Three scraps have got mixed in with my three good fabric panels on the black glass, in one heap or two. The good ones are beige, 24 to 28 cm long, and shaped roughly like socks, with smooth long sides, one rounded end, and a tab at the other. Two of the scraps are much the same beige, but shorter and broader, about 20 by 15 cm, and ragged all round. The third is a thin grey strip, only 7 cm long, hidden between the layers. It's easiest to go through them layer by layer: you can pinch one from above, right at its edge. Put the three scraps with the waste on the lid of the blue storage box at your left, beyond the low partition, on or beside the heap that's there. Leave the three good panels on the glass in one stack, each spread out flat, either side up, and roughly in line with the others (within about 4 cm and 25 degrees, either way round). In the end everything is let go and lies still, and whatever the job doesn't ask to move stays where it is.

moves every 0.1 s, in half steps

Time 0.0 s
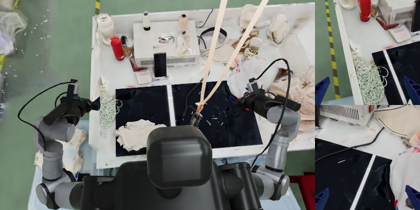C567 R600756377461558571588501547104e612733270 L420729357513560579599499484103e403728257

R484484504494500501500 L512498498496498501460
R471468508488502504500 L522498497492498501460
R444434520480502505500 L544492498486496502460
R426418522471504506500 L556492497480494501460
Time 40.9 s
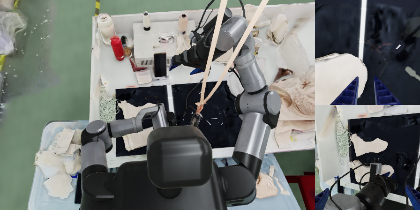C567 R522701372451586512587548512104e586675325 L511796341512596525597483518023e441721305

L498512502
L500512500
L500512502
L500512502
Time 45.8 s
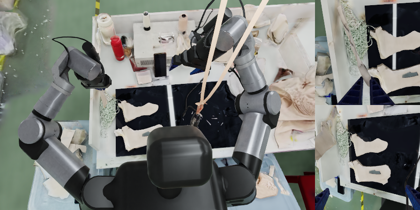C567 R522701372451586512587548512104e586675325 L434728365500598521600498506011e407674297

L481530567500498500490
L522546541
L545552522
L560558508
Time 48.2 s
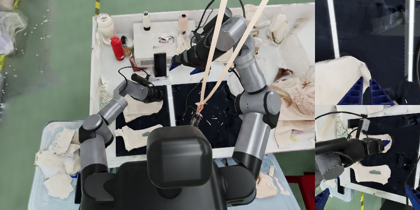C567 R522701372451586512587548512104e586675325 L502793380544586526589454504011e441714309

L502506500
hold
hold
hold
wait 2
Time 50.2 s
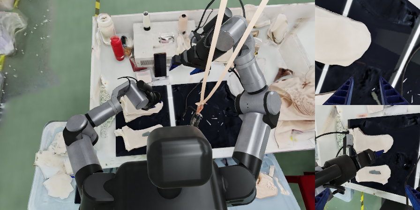C567 R522701372451586512587548512104e586675325 L498780367529592528576461552038e428708306

L480506442480444505500e490518487
L480508440478444505500e496524488
L484506442478444503500
L485506446480444505500
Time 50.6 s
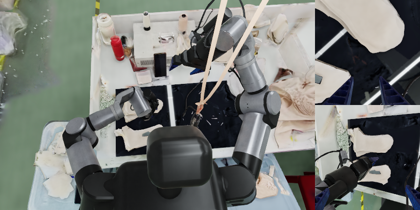C567 R522701372451586512587548512104e586675325 L493781355514596522547474584038e427711305

L483506446480444505500
L484506444478444505500
L482508444478442505500
L484514440478442503500
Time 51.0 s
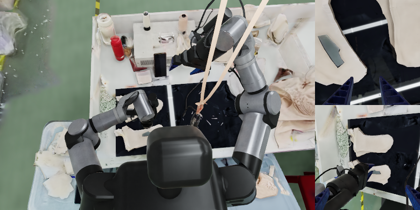C567 R522701372451586512587548512104e586675325 L489783344503599511506489599038e428714304

L479522436478444503500
L483540446484460502500
L488556459490476501500
L495554474496488501500
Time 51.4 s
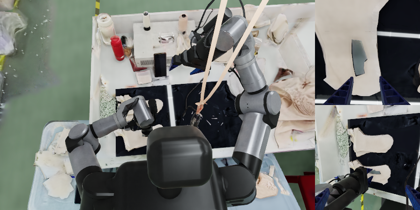C567 R522701372451586512587548512104e586675325 L486791334501600502480499598038e427719300

L496542486
L497522494e498498500
L497508496e499492504
hold
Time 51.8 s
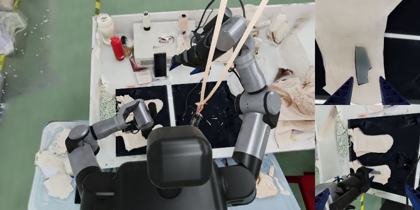C567 R522701372451586512587548512104e586675325 L486795333501600501479499598038e427720299

hold
hold
L498504498
L497508494
L497510492
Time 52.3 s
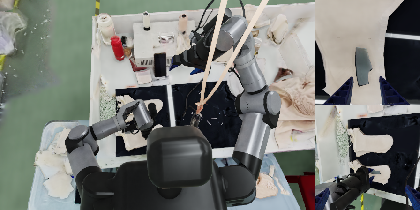C567 R522701372451586512587548512104e586675325 L486795333501600501479499598038e426720299

L497508494
L498508498
L498512500
L498512498
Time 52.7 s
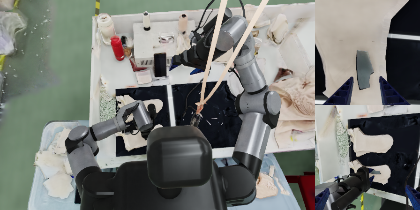C567 R522701372451586512587548512104e586675325 L485797332501600501479499598038e426721299

L500512498
L500512500
L500512500
L500512498
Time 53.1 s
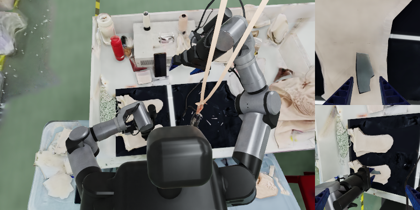C567 R522701372451586512587548512104e586675325 L485799332501600501479499598038e426722298

L500514498
L500514498
L500512500
L500500500
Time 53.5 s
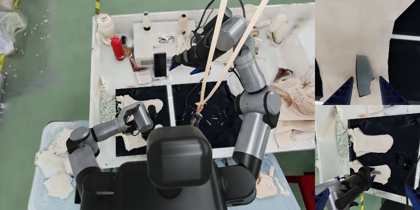C567 R522701372451586512587548512104e586675325 L485800332501600501479499598038e427722298

L500500500
hold
hold
L500500500500500500463
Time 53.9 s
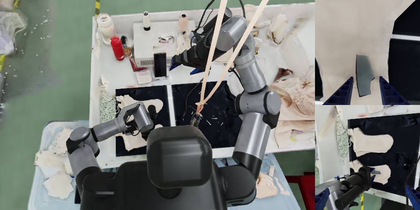C567 R522701372451586512587548512104e586675325 L485800332501600501479499598032e427722298

L500500500500500500463
L498502500500500500475
L498502500500500500477
L500502500500500500477
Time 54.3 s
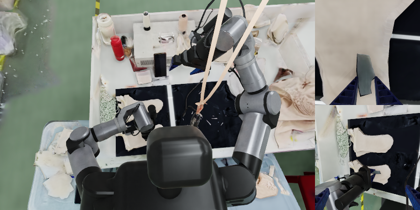C567 R522701372451586512587548512104e586675325 L486800332501600501479499598024e427722298

L500502500500500500477
L498488500
L498472500
L502466500
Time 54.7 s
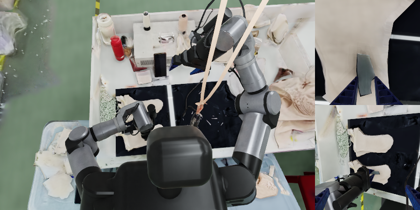C567 R522701372451586512587548512104e586675325 L485798332500600501479499598024e426721298

L504470501
L502482500
L502490502
L502496500
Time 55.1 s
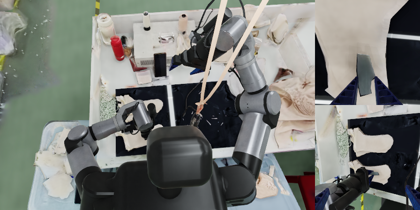C567 R522701372451586512587548512104e586675325 L485795332501600501479499598024e426720299

L502496500
L502496500
L502496500
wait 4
L489480495
L477460491500502502490
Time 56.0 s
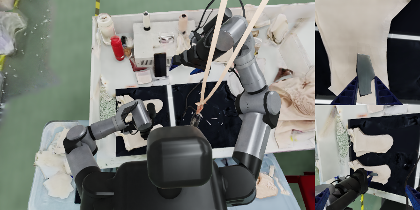C567 R522701372451586512587548512104e586675325 L484792331500600501480499598024e424718299

L458424487503504504490
L447398479503506504490
L439386480504506503490
L436388476505506505490e438408490
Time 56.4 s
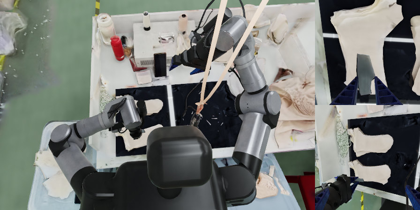C567 R522701372451586512587548512104e586675325 L472772326497600501483498598024e413708296

L420402474505506505490e428400473
L408414474505508505490
L393440470503506504490
L383458467503506504490
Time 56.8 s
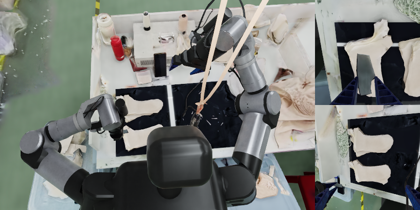C567 R522701372451586512587548512104e586675325 L452756321494600504488495599024e398689285

L374482464501504504490e434416384
L374496466501504506490e451410377
L370504463501502506490
L374504462501502504490
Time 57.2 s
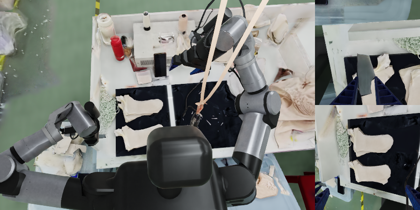C567 R522701372451586512587548512104e586675325 L426754314491599506492494600024e390671262

L368504463501502504490
L364504464501502506490
L361504460501500506490
L366504462501500504490
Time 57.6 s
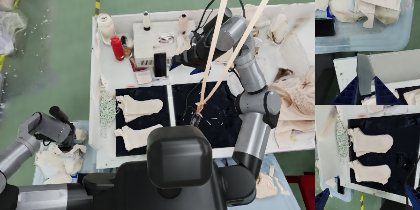C567 R522701372451586512587548512104e586675325 L403754308489599507497492600024e394652247

L366512464501498506490
L366520464501498506490
L376544464499500504490
L380566466501500504490e482528519
